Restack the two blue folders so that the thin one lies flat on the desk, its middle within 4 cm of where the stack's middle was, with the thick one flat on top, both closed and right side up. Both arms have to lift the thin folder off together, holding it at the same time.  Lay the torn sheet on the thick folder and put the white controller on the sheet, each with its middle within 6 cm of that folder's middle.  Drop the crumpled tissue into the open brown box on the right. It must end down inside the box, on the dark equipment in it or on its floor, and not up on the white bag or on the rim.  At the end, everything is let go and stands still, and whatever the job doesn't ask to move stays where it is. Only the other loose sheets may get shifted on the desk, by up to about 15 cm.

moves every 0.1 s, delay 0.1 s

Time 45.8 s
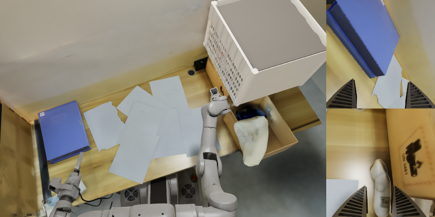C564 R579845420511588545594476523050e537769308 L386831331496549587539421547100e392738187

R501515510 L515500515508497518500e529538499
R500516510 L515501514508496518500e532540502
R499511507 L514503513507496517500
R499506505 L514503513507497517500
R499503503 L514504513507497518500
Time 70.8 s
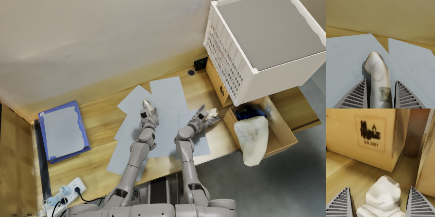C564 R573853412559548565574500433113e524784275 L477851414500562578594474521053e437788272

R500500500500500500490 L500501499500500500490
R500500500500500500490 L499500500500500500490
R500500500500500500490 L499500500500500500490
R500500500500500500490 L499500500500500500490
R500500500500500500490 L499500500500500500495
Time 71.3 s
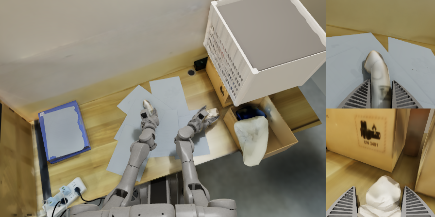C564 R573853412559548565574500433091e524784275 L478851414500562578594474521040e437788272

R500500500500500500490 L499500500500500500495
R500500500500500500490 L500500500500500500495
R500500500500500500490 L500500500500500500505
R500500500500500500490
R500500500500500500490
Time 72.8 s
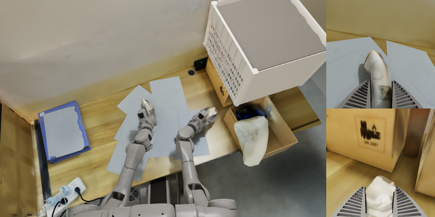C564 R574852412559548565574500433055e524784274 L475845412504560580594471517040e433789268

R494473493499496499500 L465481481503505500500
R493472491498493498500 L467489482503504502500
R496472490498492497500 L468493483502503503500
R497484493499495498500 L480496489
R498486494499493498500 L481496490501502501500
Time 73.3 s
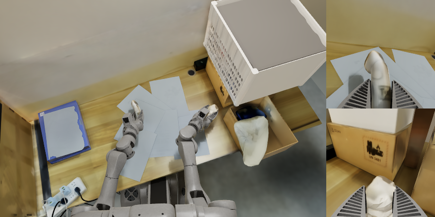C564 R572839409555547569579498439055e526787266 L459837404509556582595472509040e419789255

R496482494498490497500 L475493488502503501500
R498478492498488496500 L466492486502503503500
R498487494499492498500 L482496489
R498487493499492498500 L481496490500502501500
R496483493498490497500 L475494489501502501500
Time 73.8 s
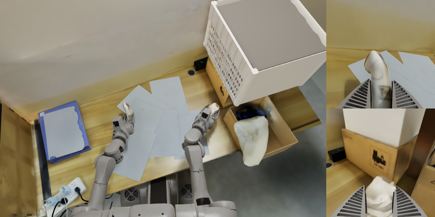C564 R571830408546546576587494451055e533790259 L447834398510555583597474505040e410787248

R498478492498488496500 L466493487502502502500e482492480
R500486494499492497500 L482497490e491495486
R503486494499493497500 L480499491
R502482493498490497500e518502491 L473496490500501502500
R503476492498488496500 L466495489
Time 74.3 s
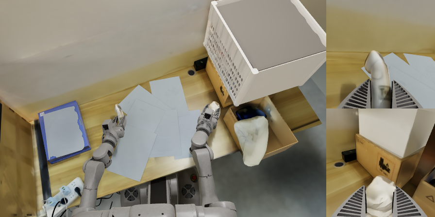C564 R570822405535546582594489466055e542791254 L433831394511553584597476503040e403784240

R502485493499493497500 L482498492
R509485493499493497500 L481499492
R516480492499491497500 L474497492499502500500
R522474490499490496500 L465498491
R512485493499494497500 L481500493
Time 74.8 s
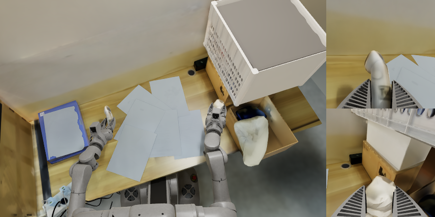C564 R576811403524545586597485482054e554791252 L419828389511553584598478502040e396779235

R518491494 L480502493
R526492494500499500500 L473500493498501499500
R535490493501499499500 L464501493
R520495495 L479502495
R521496496501500500500 L478503495498500499500
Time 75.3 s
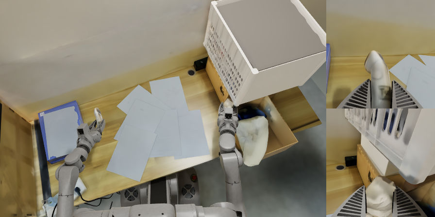C564 R588805401521544587597483485054e565790250 L405827386511555583598478501040e390774231

R528495495501501500500 L472501494
R536494494501502500500 L464501494497499499500
R521498496 L479502495
R522497497501501500500 L478501496
R528495496 L472500495498500499500
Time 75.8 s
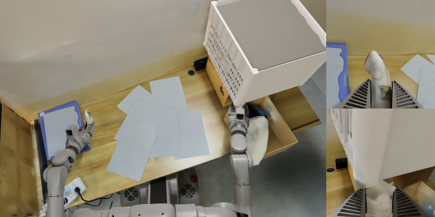C564 R601802400522542588597483483054e570789249 L392828383512557581597477502040e386770230

R536494495501502500500 L463500495
R522498497 L478501497
R521501499500502501500 L477501496498500499500
R527502501501503502500 L470499496
R534500503501504503500 L462500495498500499500
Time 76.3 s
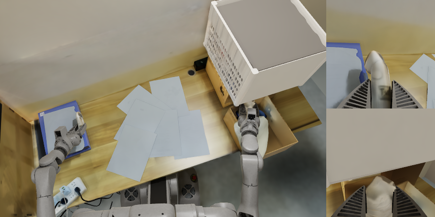C564 R615800399525542587597485480054e574787250 L378828380512559580597476503040e381765230

R521499503501502502500 L477500497
R520502506500504503500 L474499498499499500500e495494504
R525507509500506505500 L469500497499500499500e493492506
R530508510500508506500 L462502496498499500500
R528509511500508506500 L469504497
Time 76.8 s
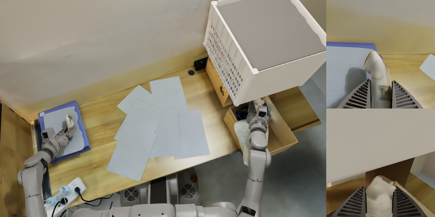C564 R628802403529543586596491472054e575787257 L364828376514562578596474504040e377760231

R524509511500507506500 L477505500
R520508509500506506500 L482506501
R516506507500505505500 L487505501
R510504505500503503500 L491503501
R504502502 L492504501
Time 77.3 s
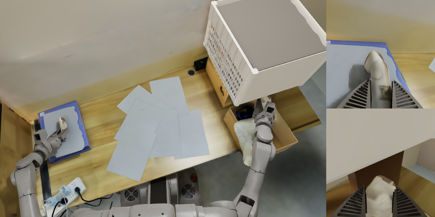C564 R638806407533546582593499463054e574786267 L355831375513562577596474505040e375757233

L492505501
L492504502
L493503502
L494503502
L494503501
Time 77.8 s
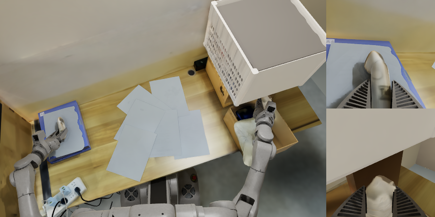C564 R639806408534546582593500462054e574786268 L352834375513562577596474505040e374757235

L494502501
L494502502
L496501502
L498500502
hold
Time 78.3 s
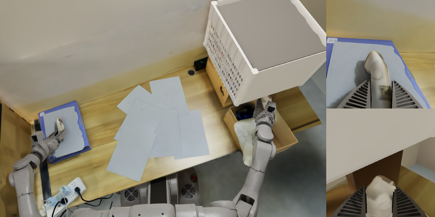C564 R639806408534546582593500462054e574786268 L350835374513562577596474505040e374756235

hold
hold
hold
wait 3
R500500500500500500540 L500500500500500500526
R500500500500500500540 L500500500499500499526
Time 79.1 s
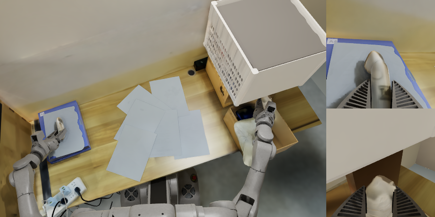C564 R639806408534546582593500462061e574786268 L350835375513562578597474505044e374756236

R500500500500500500537 L500500500499500499517
R500500500500500500517
R500500500500500500509 L502502498
L501501499
L501501499
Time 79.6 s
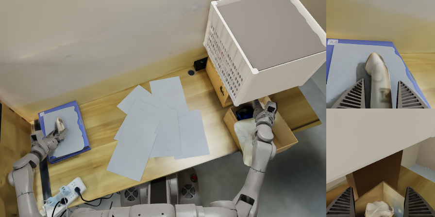C564 R639806408534546582593500462104e574786268 L349835375513562577597474505064e373756236

hold
hold
L499490495
L498480491
R497494491 L498472488
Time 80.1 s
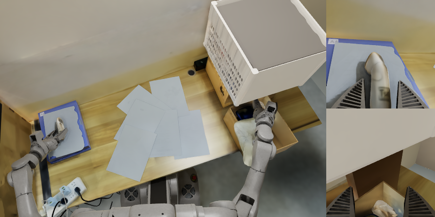C564 R639806408534546582593500462104e574786268 L349832374513562577596473505064e373755235

R495489484 L498472486
R494491483 L498477488
R494493484 L499481491
R494493485 L500483494
R495494487 L500484496
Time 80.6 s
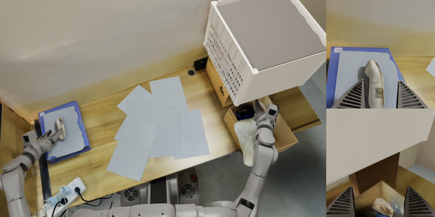C564 R637801401534546582592500462104e573787265 L348820369513562577596473505064e372751229

R496495489 L500487497
R496496491 L499489498
R497497492 L499491499
R497498494e504499491 L499492499
R498499494e506499491 L499493499
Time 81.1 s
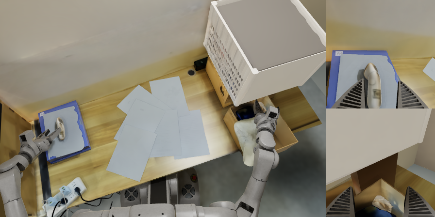C564 R636798397533546582592501462104e573787262 L348814368513562577596473505064e372750227

R500497494 L499493499
R500496495 L499493499
R498497496 L499493499
R498499497 L499496500
R499500498 L499498500
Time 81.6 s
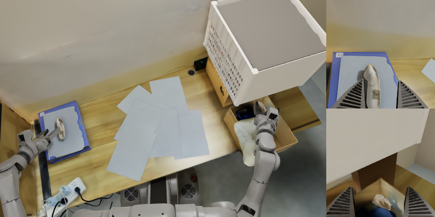C564 R635797395534546582592500462104e574787260 L348812367513562577596473505064e372749227

hold
hold
hold
hold
hold
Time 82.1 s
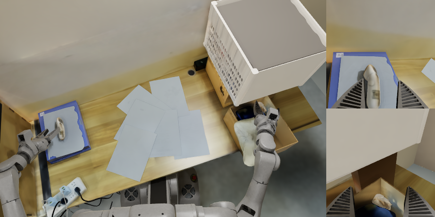C564 R635797394534546582592500462104e574787260 L348811367513562577596473505064e372749227

hold
hold
hold
hold
hold
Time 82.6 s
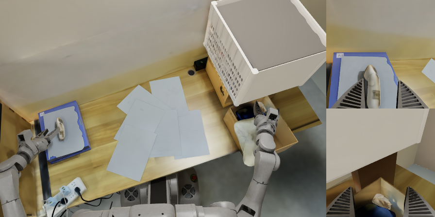C564 R635797394534546582592500462104e574787259 L348811367513562577596474505064e372749227

hold
hold
hold
hold
hold
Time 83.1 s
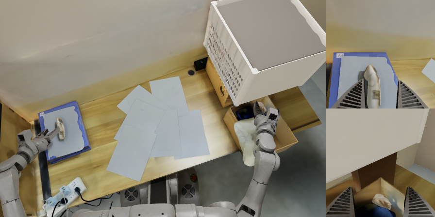C564 R635797394534546582592500462104e574787259 L348811367513562577596474505064e372749227

done
